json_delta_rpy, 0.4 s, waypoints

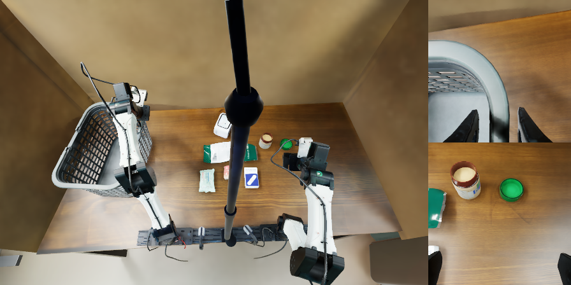R 270 -314 222, 69 -10 -72, -8 -100 5, 102. L 493 363 290, 61 3 -79, -10 -99 -12, 30. Camera -124 41 993, 53 0 -85, -3 -100 -2

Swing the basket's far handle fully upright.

{"right": {"position": {"x": -0.2, "y": 0.3, "z": 0.1}, "rotation": {"roll": -0.1, "pitch": 0.0, "yaw": 0.0}}, "left": {"position": {"x": -1.7, "y": 0.3, "z": -3.2}, "rotation": {"roll": -0.2, "pitch": 0.1, "yaw": -0.1}}}
